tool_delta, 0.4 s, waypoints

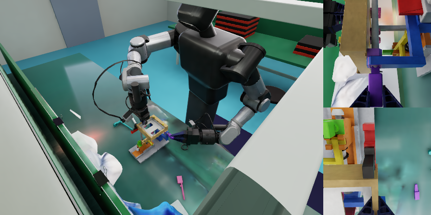R -109 718 690, 0 100 0, -68 0 74, 6. L 57 746 617, -100 0 6, 0 100 1, 16. Camera 871, 0 65 76, 100 0 0

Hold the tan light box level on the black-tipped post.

R500500500500500500494 L507500507500500500484
